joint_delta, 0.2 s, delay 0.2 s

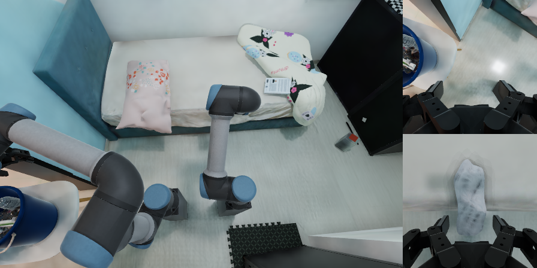R joints -191 -37 98 -161 -88 -10, 691 -191 16, 19 0 -98, -2 -100 -1, 68. L joints -117 -93 87 -90 -94 32, 122 694 553, 12 7 -99, 50 -86 0, 85. Camera -149 -3 1231, 46 -3 -89, -8 -100 -1

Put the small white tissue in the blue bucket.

R500509496498500500496 L500500500500500500501
